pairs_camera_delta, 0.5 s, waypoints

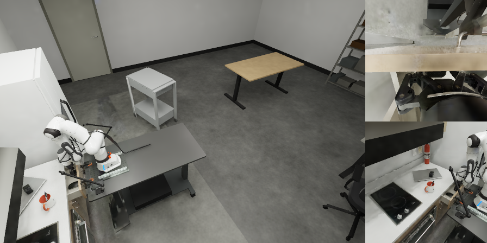R -1133 533 2011, -1 76 65, 46 58 -67, 82. Camera 1584, 0 -76 -65

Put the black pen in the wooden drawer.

position x=+2 y=-99 z=-84 rotation rx=+3.2 ry=+3.5 rz=-4.7
